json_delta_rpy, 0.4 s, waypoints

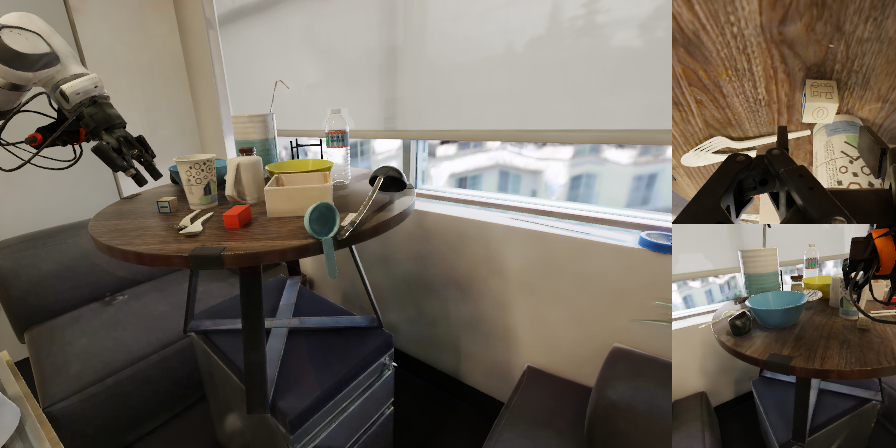R 387 126 78, 29 -41 -87, 82 57 1, 56. Camera 70 -618 206, 74 58 -34, 60 -80 -5

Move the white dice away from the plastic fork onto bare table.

{"arm": {"position": {"x": 4.6, "y": 16.0, "z": 3.1}, "rotation": {"roll": -0.2, "pitch": 0.5, "yaw": -4.1}, "grip": 0.64}}
